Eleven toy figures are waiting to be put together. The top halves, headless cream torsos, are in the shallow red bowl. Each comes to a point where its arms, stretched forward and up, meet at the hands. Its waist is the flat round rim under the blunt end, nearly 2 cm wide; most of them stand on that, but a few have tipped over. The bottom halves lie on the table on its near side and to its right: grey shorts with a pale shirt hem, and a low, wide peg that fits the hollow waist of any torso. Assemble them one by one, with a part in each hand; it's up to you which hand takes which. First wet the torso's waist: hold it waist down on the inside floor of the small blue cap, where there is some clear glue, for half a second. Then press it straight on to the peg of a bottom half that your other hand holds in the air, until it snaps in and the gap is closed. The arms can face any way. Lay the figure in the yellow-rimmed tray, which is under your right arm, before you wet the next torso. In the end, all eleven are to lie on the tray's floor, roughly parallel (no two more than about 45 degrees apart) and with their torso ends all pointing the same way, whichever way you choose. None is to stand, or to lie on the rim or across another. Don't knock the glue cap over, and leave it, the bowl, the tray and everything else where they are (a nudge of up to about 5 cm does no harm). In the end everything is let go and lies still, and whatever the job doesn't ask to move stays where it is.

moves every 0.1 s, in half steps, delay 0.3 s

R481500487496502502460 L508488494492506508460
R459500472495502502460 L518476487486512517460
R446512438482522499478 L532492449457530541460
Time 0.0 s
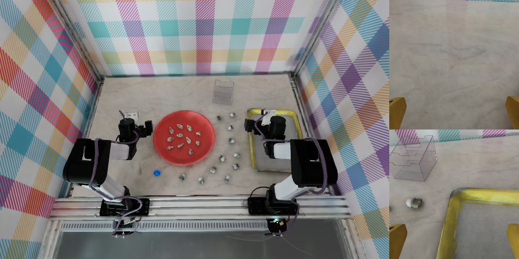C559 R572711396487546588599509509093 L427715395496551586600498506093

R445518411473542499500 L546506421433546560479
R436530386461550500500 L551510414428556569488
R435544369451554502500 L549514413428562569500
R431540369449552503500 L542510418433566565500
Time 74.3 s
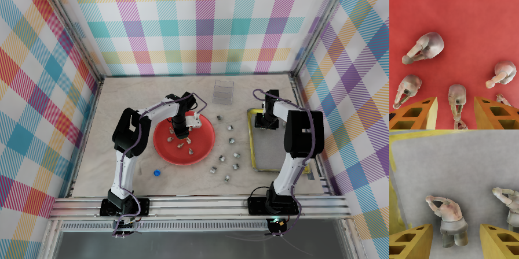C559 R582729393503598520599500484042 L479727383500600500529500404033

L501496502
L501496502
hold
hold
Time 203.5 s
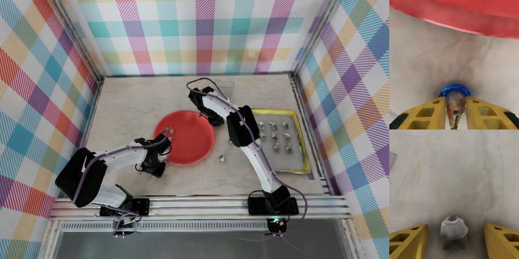C559 R530730409548585522523511403050 L452729334499600498591500458017

R497496503501500502460 L497504499
R497496503501500502460 L497504497
R498498501500500500467 L497504497
R502500499500500500478 L497504497
R501502497497500499478 L497504499
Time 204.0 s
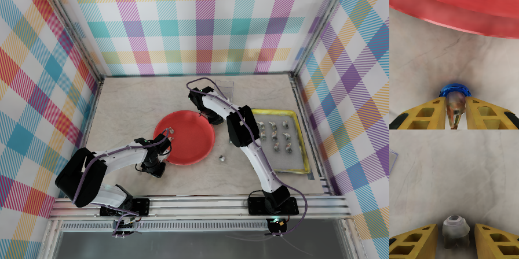C559 R529730409548585522523512403028 L452729334499600498591500458017

R501502497497500499478 L497504499
R501502497 L497504497
R502502495 L497504497
R504500494 L497504497
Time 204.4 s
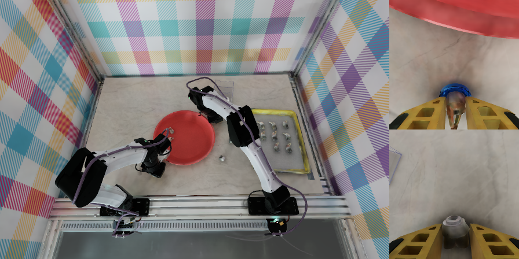C559 R529730410547585523523513404023 L452729334499600498591500458017

R504500494 L497504497
R503478501503500501490 L497504499
R499454507507500506490 L497504499
R494424487501484508490 L497504499
R491394469497470512490 L497504499
R470388452494438522490 L497504497
R443394455498412536490 L497504497
R426416471512402541490 L497504497
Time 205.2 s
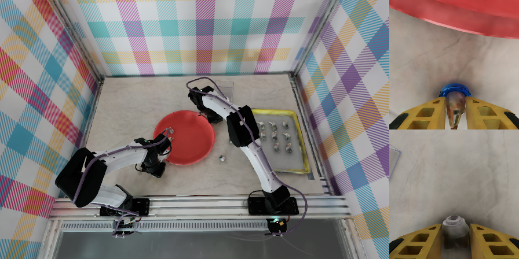C559 R529729408547586522525511404023 L452729334499600498591500458017

R414436494527400545490 L497504497
R420448498533404540490 L502492505505500496490
R426448491536406537490 L508478514511500491490
R432436489542408532490 L508462514511500491490
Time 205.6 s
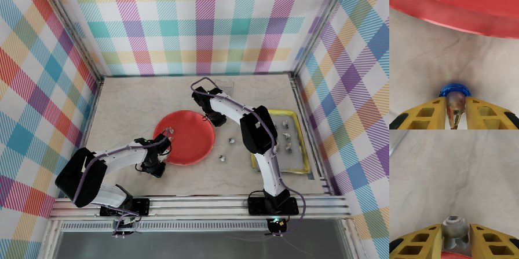C559 R526718397527592529557509418023 L452729334499600498591500458017

R433428486549408531490 L508448514510500493490
R434424485554412528490 L513428510499500494490
R436424484560412526490 L518414505489504496490
R436422484566416525490 L554406513477512482490
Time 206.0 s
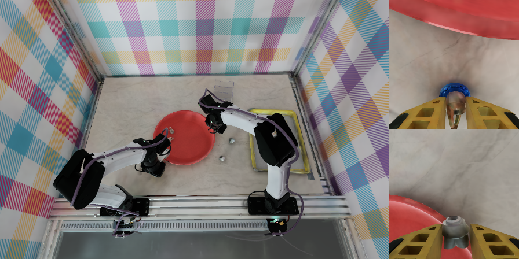C559 R521718389501592539584520450023 L453728334501600500591499458017

R438418484572418525490 L585412515465520470490
R438412484579422524490 L604426517453524462490
R437404482583426524490 L609432519448526457490
R437400477589432524490 L607428525451524454490
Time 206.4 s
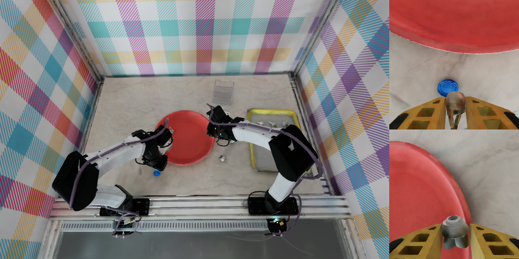C559 R518716380478585548595530491023 L459717339506600498589494455017

R440396474593436522490 L605422530455522452490
R445402465591442523490 L604420537461518452490
R448404457589446522490 L604420542465516454490
R454412455578454522490 L599428541472514458490
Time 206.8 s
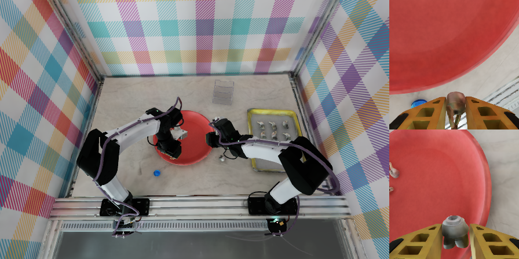C559 R514716372457571556590530531023 L476710348522595477581470450017

R459418457568462520490 L597432542480514461490
R465420470557472521490 L576452519484510470490
R471426478546480521490 L561468499486510478490
R478426494538490522490 L539486479485506487490
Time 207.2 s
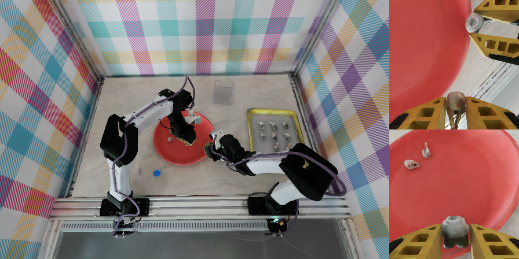C559 R510717362443557559578516560023 L494703359537586466569449448017

R485430506529496522490 L531494471489506490490
R490432513525500522490 L523490477491504489490
R492436512522500521490 L515488485491500491490
R492438512522500521490 L514484492493500490490
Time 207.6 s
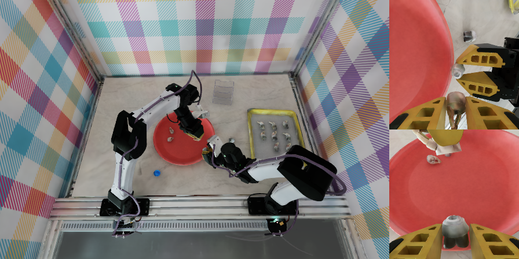C559 R507716356436550558571509570023 L502701363542582462563443447017

R492438512522500519490 L512484493493500490490
R492442512520500520490 L512484493493500490490
R491448510516500517490 L512484493494500492490
R492462508513500514490 L511486495497500493490
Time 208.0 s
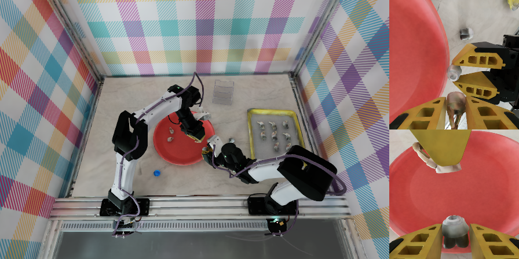C559 R507715357435548559570508571023 L502702361542582460562442447017

R493476505508500508490 L507488497498500495490
R495486504504500505490 L504492498
R499494503 L502494499
L501494502
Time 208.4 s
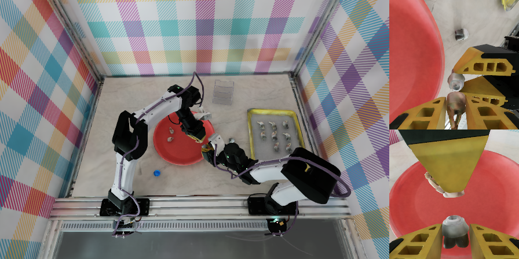C559 R506709357432540561569508572023 L504701360545580459561439449017

L501496502
L501496502
hold
hold
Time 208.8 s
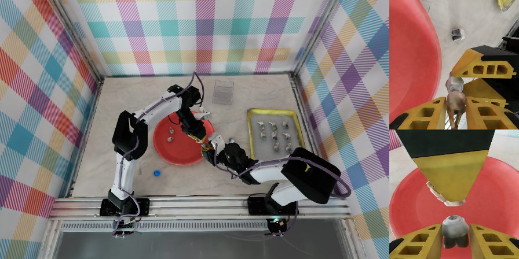C559 R506708358431538562569508572023 L504700360546579458560438449017

hold
hold
hold
L497500497501500502490
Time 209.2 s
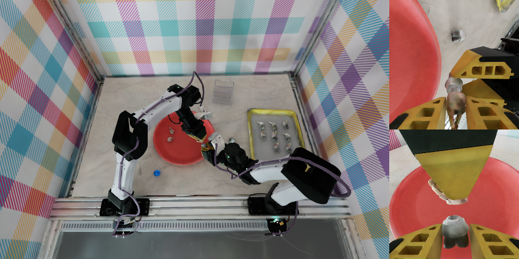C559 R506708358431538562569508572023 L504700360546579459560438449017

L494500496503498503490
L494500496506498504490
L492500497509496505490
L492500497509496505490
L492496501512496503490
L493490505513496501490
L493486505513496501490
L496486506513498499490
L496488506511498500490
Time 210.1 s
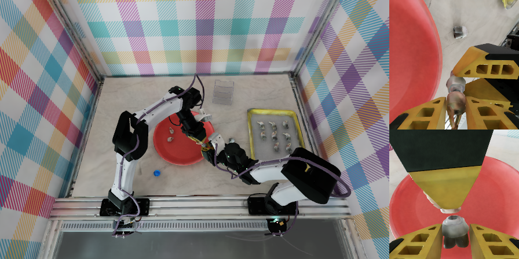C559 R506708358431538562569508572023 L504702359544579458562439450017

L496490506511498500490
L496490506511498500490
L496490506511498500490
L500494504508498499490
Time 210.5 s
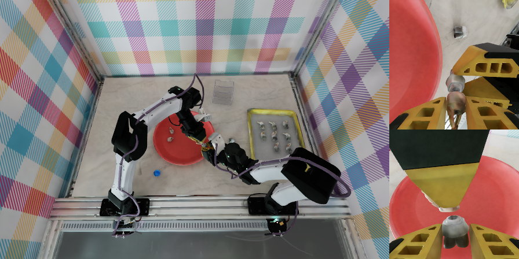C559 R506707358431538562569508572023 L504701359544580459562440450017

hold
L501504502
L501504502
hold
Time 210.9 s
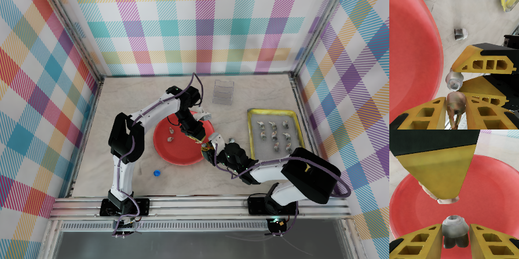C559 R506708358431538562569508572023 L503700359545581463562442447017

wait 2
R496496502 L498502501
R495492504501500502490 L498500501503500501490
R492484506503500503490
R487478510505500507490
R483472512505500507490
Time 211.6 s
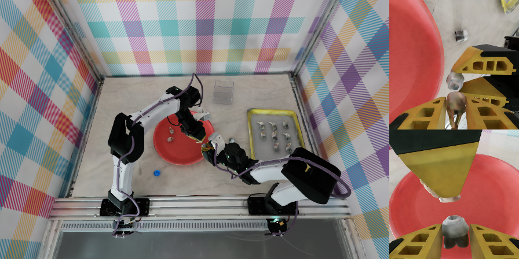C559 R506708358432539562569508572023 L503700359545582464562442447017

R479464516506500508490
R476458519509500509490
R477458517509500509490
R470432522515500520490 L501502497498500501490
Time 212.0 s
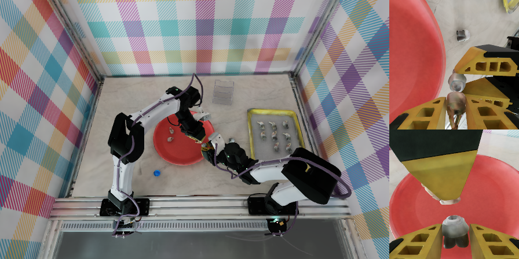C559 R505707358431538562569508572023 L503700360544582464563443447017

R464406527523500527490 L502510495496502502490
R466400526525500531490 L501514493
R469398525525500533490 L502516490495502502490
R469398525525500533490 L502516490495502502490
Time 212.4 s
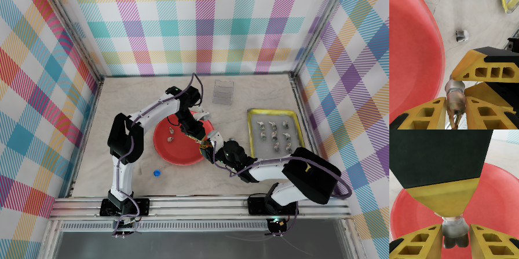C559 R504704360431535563569508572023 L503700360545582465563443446017

R469398525525500533490 L502516490495502502490
R482446513514500518490 L500508496496502502490
R496494502502500504490 L500502500498500501490
R497496499
R497498499501500502490
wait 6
L500502500498500501528
L500502500498500501528
L500502500498500501522
R502504499
R502508499
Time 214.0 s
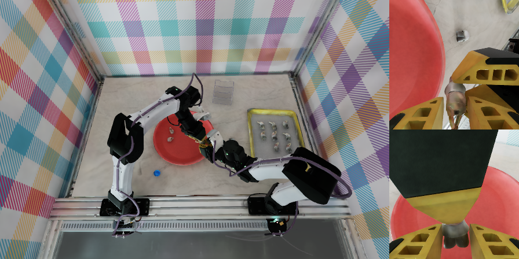C559 R503703360430534563569508572023 L503700360545582465563443446032

R504508498
R504508498
R504508500
R518526492497502497490 L486484508498498501500
R535546485494502496490 L473466518499496503500
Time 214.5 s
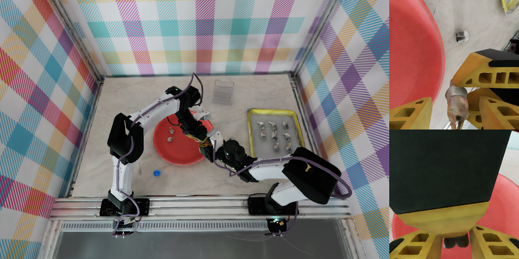C559 R503702360430533563569508572023 L503699360545582465562443446043

R580558484473510492490 L447478543497476519500
R623560491452516486490 L420504562496456535500
R669574476420530472490 L397538574492424556500
R693610441391536456490 L391558575490400570500
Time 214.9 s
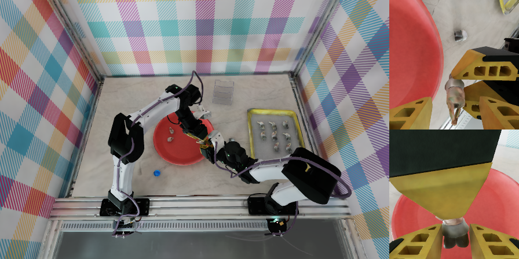C559 R506705359431535564570508571023 L503696361544583465563444447043

R678618432384540455490 L403558578497394567490
R668600439386544461490 L416560581504394557489
R661564455403552469490 L421562583511396550494
R647538466422554473490 L423562587518396545500
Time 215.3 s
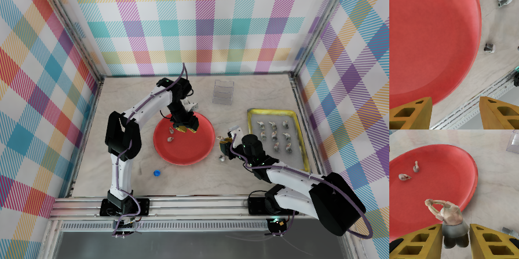C559 R530709363448555566584517552023 L491699371535591476588460474041

R648544474433556468490 L423562587521400539500
R662550481442560462490 L425562588525404533500
R644560480452552466490 L429568577522420525500
R615564478463540475490 L436570568520432522500
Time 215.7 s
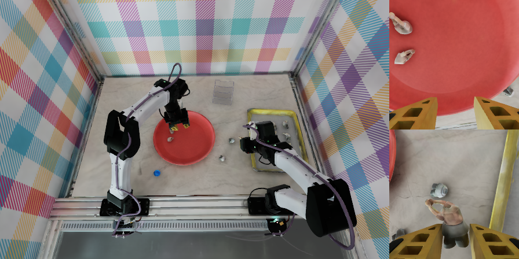C559 R556715365477583551597517516023 L481706379519598490597483518033

R565562473474520485490 L450568544514452516500
R532556477483510492490 L461562526510468513500
R512536484491502495490 L473542518509482509500
R506528480492500497490 L478524520510488509500
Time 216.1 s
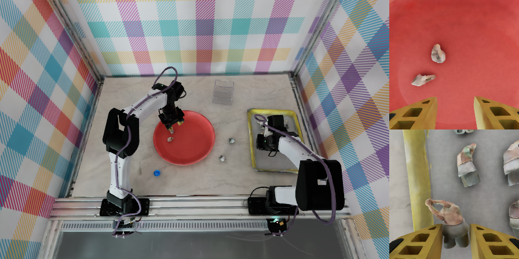C559 R577723365501593536599504486023 L473715387509600500586492551033

R506522478490500498490 L481514522510492507500
R505520476488500499490 L480512520510492507500
R505522472487500499490 L481512517508494508500
R504522470487500499490 L480512515507494506500
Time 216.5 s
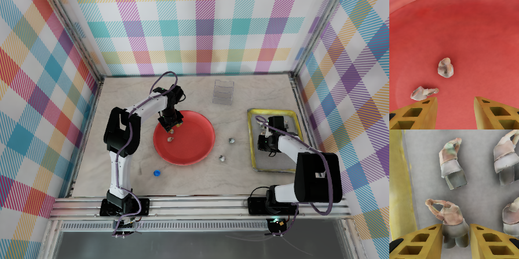C559 R579726366504593535599502484023 L471720387507600501582494557033

R505520472488500499490 L482510513507494506500
R503514477491500500490 L486508508503496503500
R502508484493500499490 L492502506
R501504488494500501490 L500500504
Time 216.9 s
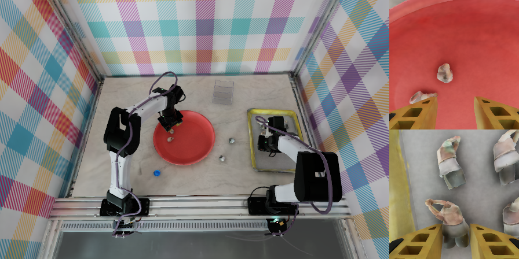C559 R579728365504594534599502483023 L470721389505600503581494559033

R500504491
R499502494
hold
hold
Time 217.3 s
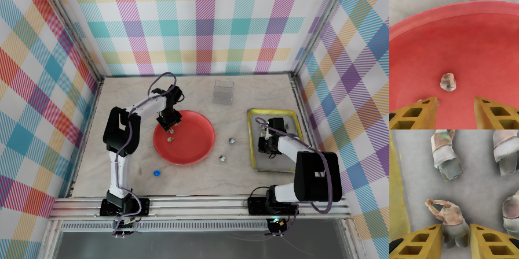C559 R580729363505595532599501483023 L469721390504600505580494560033

hold
R498498501500498500521 L498510496498502501500
R499498503500498500521 L496520495497504503500
R499498503500498500518 L495532493495504504500
R498496505 L495538493493504505500
R499496507 L495534493493504505500
